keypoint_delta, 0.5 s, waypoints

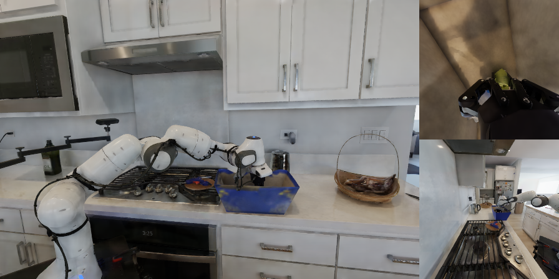R 250 494 998, 12 98 13, 43 -17 89, 30. Camera 519, 0 17 99, 100 3 0

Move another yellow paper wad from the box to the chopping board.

R466307490514494527487505474
